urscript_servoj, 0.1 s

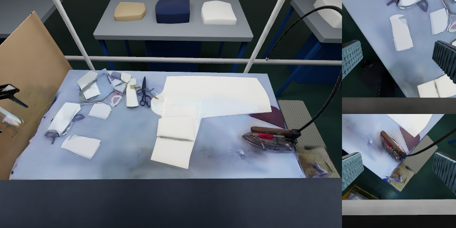R joints 54 1 -106 103 123 -19, 355 -489 523, 32 1 -95, 61 -76 20, 84. L joints -27 -9 -117 85 -107 101, 379 487 348, 16 2 -99, 85 -51 13, 84. Torso joints 351. Base. Head 0 57. Camera 112 -1 771, 55 0 -84, 0 -100 -1
servoj([0.9433, 0.0226, -1.8543, 1.7892, 2.1516, -0.3294]) # right
rq_move(0) # right
servoj([-0.4707, -0.1550, -2.0502, 1.4824, -1.8734, 1.7695]) # left
rq_move(0) # left
set_torso([0.351])
set_base([0.000, 0.000, 0.0000])
set_head([0.0000, 0.9995])

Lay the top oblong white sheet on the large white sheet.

servoj([-0.2895, -0.1202, -2.0238, 1.5165, -1.7568, 1.6766]) # left
set_base([0.000, 0.000, -0.0001])
set_head([0.0000, 0.9974])
